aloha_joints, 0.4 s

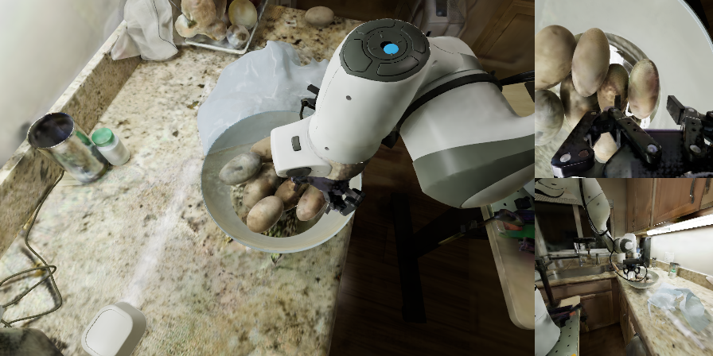R joints 16 14 -2 -126 -4 143 -40, 548 128 70, 5 -4 -100, -83 56 -6, 65. Camera 615 361 585, 4 -46 -89, -100 -7 -1
[0.281, 0.239, -0.039, -2.206, -0.065, 2.501, -0.694, 0.75]

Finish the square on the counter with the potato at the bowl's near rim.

[0.283, 0.263, -0.042, -2.208, -0.069, 2.528, -0.690, 0.75]
